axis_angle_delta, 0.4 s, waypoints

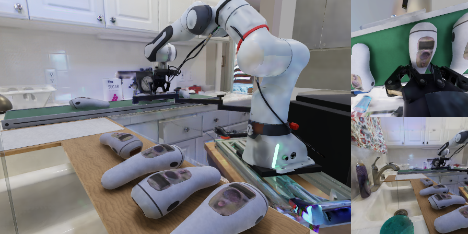R 284 -732 68, 3 -9 -100, 97 25 1, 54. Camera 400 591 237, -16 -96 -22, -99 17 0

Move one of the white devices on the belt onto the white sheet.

position: -0.3 0.6 6.6; rotation: 0.81 0.50 0.31 0.6; gripper: 1.4
